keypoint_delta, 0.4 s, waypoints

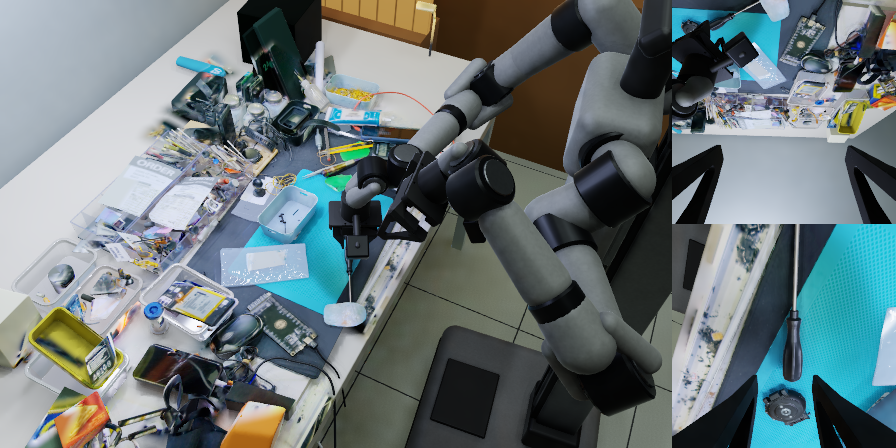R 44 1007 840, 0 100 -1, -100 0 -3, 39. L 94 720 661, -54 82 19, -36 -1 -93, 89. Camera 1068, 1 75 66, 100 -1 0

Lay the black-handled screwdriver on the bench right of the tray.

R492512488496500500505501501
